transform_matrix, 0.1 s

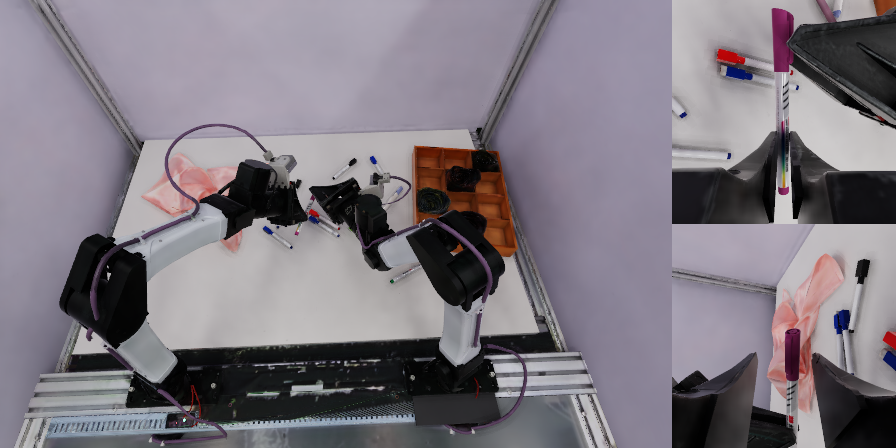R 426 -22 141, 87 48 -10, 5 -30 -95, 45. L 370 23 128, 51 -59 -63, -43 -80 41, 9. Camera -126 -48 864, 54 -2 -84, -4 -100 0
right matrix: 0.486 0.054 0.872 0.426 -0.825 -0.301 0.478 -0.022 0.289 -0.952 -0.102 0.141; gripper: 0.045
left matrix: 0.745 -0.431 0.509 0.370 -0.061 -0.804 -0.592 0.023 0.664 0.409 -0.625 0.128; gripper: 0.009

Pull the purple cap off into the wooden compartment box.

right matrix: 0.486 0.033 0.873 0.438 -0.825 -0.314 0.470 -0.017 0.290 -0.949 -0.126 0.135; gripper: 0.044
left matrix: 0.745 -0.431 0.509 0.370 -0.061 -0.804 -0.591 0.023 0.664 0.409 -0.626 0.128; gripper: 0.000
